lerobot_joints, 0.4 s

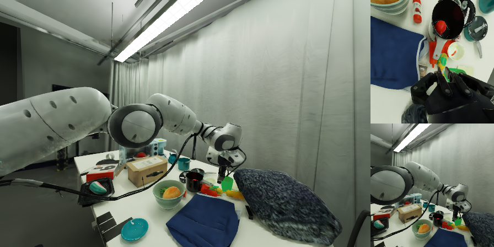R joints -10 59 -3 -53 20 114 46, 801 -96 101, 11 25 -96, 89 40 21, 21. Camera 178 -393 449, 73 68 -4, 69 -73 3
{"j1.pos": -9.7, "j2.pos": 59.0, "j3.pos": -2.9, "j4.pos": -52.9, "j5.pos": 20.1, "j6.pos": 114.5, "j7.pos": 46.1, "grip.pos": 23}

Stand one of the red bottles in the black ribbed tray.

{"j1.pos": -12.1, "j2.pos": 59.0, "j3.pos": -2.0, "j4.pos": -56.5, "j5.pos": 21.6, "j6.pos": 116.9, "j7.pos": 42.4, "grip.pos": 23}
